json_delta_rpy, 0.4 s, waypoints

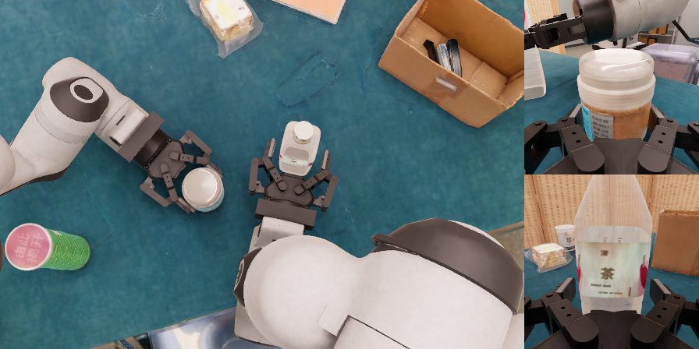R 417 -112 92, 89 -40 -20, -41 -91 0, 85. L 389 68 27, -75 -62 -24, -64 77 1, 67. Camera 215 -5 1077, 17 -4 -98, -20 -98 0

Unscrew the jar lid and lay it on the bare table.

{"right": {"position": {"x": -56.6, "y": 35.2, "z": 33.1}, "rotation": {"roll": 1.0, "pitch": 1.9, "yaw": -0.4}, "grip": 0.99}, "left": {"position": {"x": 0.8, "y": -0.8, "z": 0.2}, "rotation": {"roll": 0.0, "pitch": -0.2, "yaw": 0.0}, "grip": 0.32}}
